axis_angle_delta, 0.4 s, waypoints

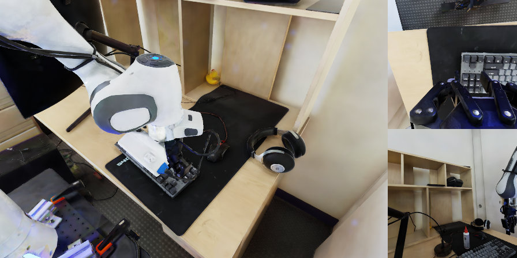R 364 -191 128, 3 0 -100, 13 99 0, 45. Camera 93 -465 622, 61 45 -65, 58 -81 -1

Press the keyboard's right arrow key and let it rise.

position: -0.6 0.2 1.2; rotation: 0.07 1.00 0.01 1.0; gripper: 8.8
